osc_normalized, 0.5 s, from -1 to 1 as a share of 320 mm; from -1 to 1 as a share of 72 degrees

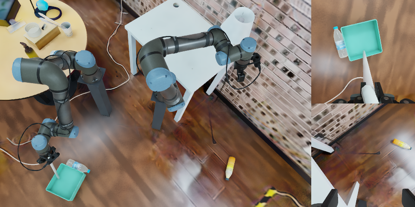R 95 -693 1073, 7 -23 -97, -95 -30 1, 88. L -637 368 673, -20 12 -97, -90 36 23, 15. Camera -715 -295 2200, 40 4 -92, 24 -97 6

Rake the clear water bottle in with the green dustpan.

[-0.270, -0.268, -0.095, -0.043, -0.047, -0.212, -1.00, 0.232, -0.033, 0.002, 0.000, 0.000, 0.000, 0.99]
